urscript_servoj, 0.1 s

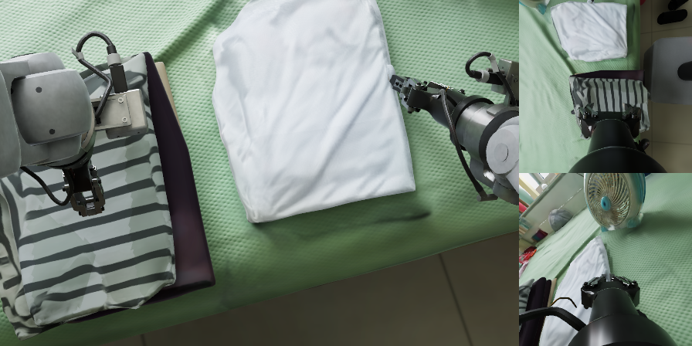R joints -46 54 -2 64 74 -20 -2, 602 -285 40, 70 29 -65, -9 -87 -49, 10. L joints -47 -73 122 -91 -73 27 16, 500 149 174, 14 0 -99, -99 -2 -14, 88. Camera 126 12 1168, 31 -6 -95, -20 -98 0
servoj([-0.8022, 0.9419, -0.0274, 1.1120, 1.2837, -0.3494, -0.0325]) # right
rq_move(227) # right
servoj([-0.8251, -1.2697, 2.1207, -1.5903, -1.2713, 0.4668, 0.2827]) # left
rq_move(0) # left

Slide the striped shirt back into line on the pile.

servoj([-0.7906, 0.9286, -0.0495, 1.0972, 1.3036, -0.3319, -0.0279]) # right
rq_move(254) # right
servoj([-0.8356, -1.2781, 2.1578, -1.5875, -1.2859, 0.4357, 0.2807]) # left
